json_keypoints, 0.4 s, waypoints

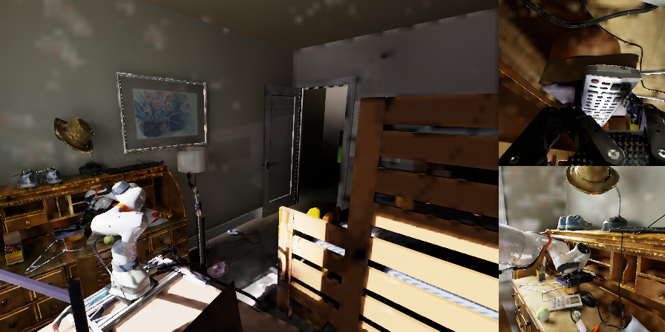R 801 -110 97, 36 57 -74, -87 49 -6, 51. Camera -1104 565 919, 52 -83 -23, -85 -53 0
{"arm": {"points": [757.0, -177.5, 185.9, 831.4, -126.8, 99.1, 769.8, -92.4, 95.1]}}

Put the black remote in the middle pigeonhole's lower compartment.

{"arm": {"points": [692.3, -174.5, 224.6, 754.2, -131.6, 130.0, 731.2, -112.3, 128.4]}}
